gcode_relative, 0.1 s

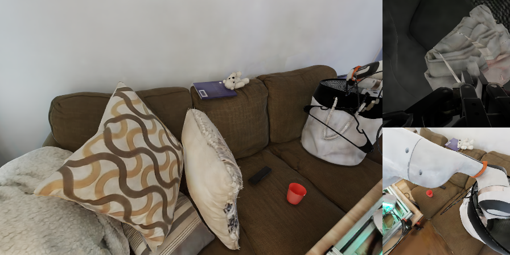R 418 -649 272, -6 5 -100, 10 -99 -6, 10. Camera 70 722 855, 69 -46 -56, -52 -85 6

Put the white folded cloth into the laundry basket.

G91 G1 X-0.5 Y0.3 Z0.0 A-0.1 B0.2 C0.1 S0.2
